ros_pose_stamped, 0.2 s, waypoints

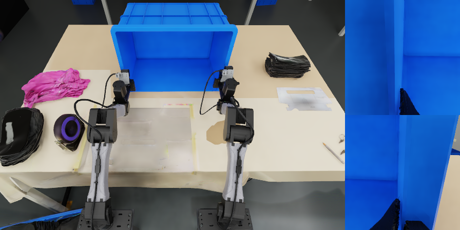R 705 -300 127, 100 1 2, 1 -100 0, 5. L 714 221 90, 100 -2 -4, -2 -100 0, 5. Camera -81 -23 849, 57 -1 -82, -1 -100 1
right_pose: {position: {x: 0.7053, y: -0.3003, z: 0.1267}, orientation: {x: -0.699, y: -0.002, z: -0.715, w: 0.005}}
right_gripper: {position: 0.0054}
left_pose: {position: {x: 0.7136, y: 0.2205, z: 0.0897}, orientation: {x: 0.723, y: -0.007, z: 0.691, w: 0.005}}
left_gripper: {position: 0.0053}

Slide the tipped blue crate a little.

right_pose: {position: {x: 0.7053, y: -0.3003, z: 0.1266}, orientation: {x: -0.699, y: -0.002, z: -0.715, w: 0.004}}
right_gripper: {position: 0.0000}
left_pose: {position: {x: 0.7136, y: 0.2219, z: 0.0923}, orientation: {x: 0.720, y: -0.002, z: 0.694, w: 0.004}}
left_gripper: {position: 0.0000}
